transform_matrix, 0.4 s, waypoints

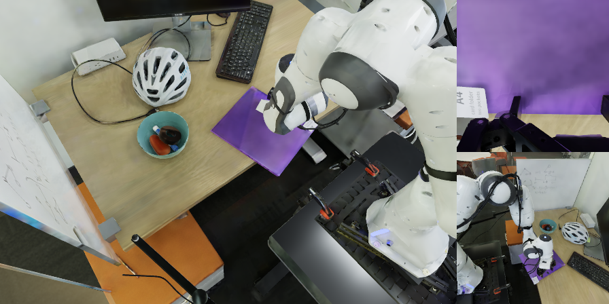R 487 -95 8, 7 -25 -97, 97 24 1, 88. Camera 121 510 987, 34 -30 -89, -65 -76 1
matrix: -0.226 0.972 0.070 0.487 0.940 0.236 -0.247 -0.095 -0.256 0.010 -0.967 0.008; gripper: 0.088

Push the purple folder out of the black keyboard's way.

matrix: -0.188 0.981 0.053 0.489 0.948 0.195 -0.250 -0.031 -0.256 0.004 -0.967 0.008
